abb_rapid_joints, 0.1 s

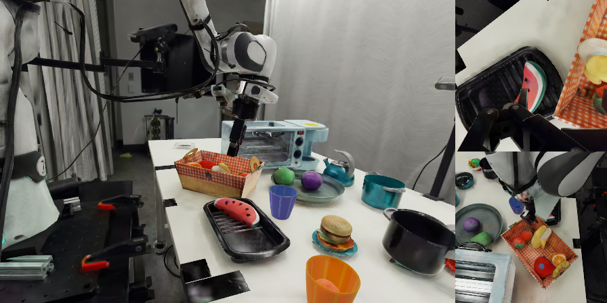R joints -3 21 18 -120 -11 121 53, 474 112 157, -31 -13 -94, 48 83 -27, 80. Camera 216 -486 349, 36 89 -27, 93 -36 5
MoveAbsJ [-2.8,20.8,17.9,-120.3,-10.8,121.0,53.5], vmax, fine, tool0;
g_MoveTo 80.2;

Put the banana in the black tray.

MoveAbsJ [-3.6,21.6,19.4,-119.4,-11.3,120.9,44.9], vmax, fine, tool0;
g_MoveTo 83.1;
